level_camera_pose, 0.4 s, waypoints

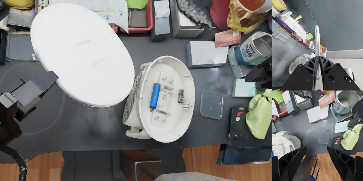R 408 467 120, -18 98 8, 96 19 -19, 59. L -76 352 87, 58 37 73, 38 -91 16, 8. Camera 712, 18 97 19, 98 -18 0
R602617280482598508596519481059 L481588272558537573538409516008

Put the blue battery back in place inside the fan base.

R602617280482598508596520481060 L506590274580538546542409502000
